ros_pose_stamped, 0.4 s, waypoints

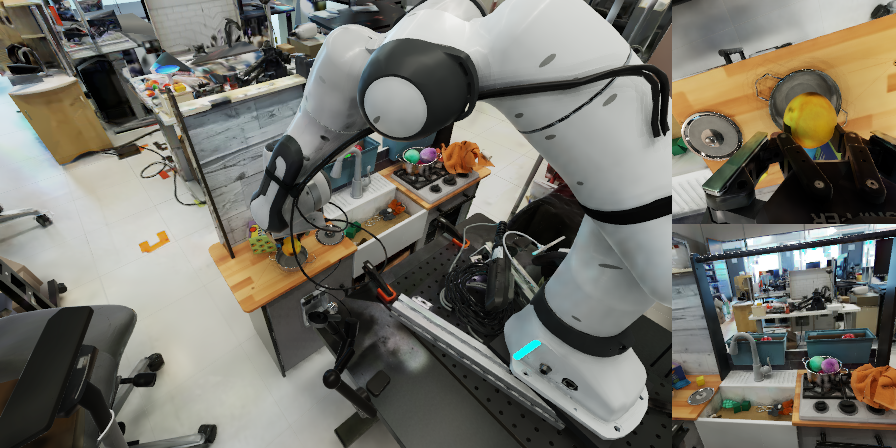R 596 231 78, 8 0 -100, 23 97 2, 47. Camera -15 472 781, 60 -40 -70, -56 -83 -1
pose: {position: {x: 0.5960, y: 0.2306, z: 0.0780}, orientation: {x: 0.114, y: 0.993, z: 0.007, w: 0.038}}
gripper: {position: 0.0465}

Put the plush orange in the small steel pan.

pose: {position: {x: 0.5931, y: 0.2318, z: 0.0762}, orientation: {x: 0.123, y: 0.992, z: 0.003, w: 0.025}}
gripper: {position: 0.0063}
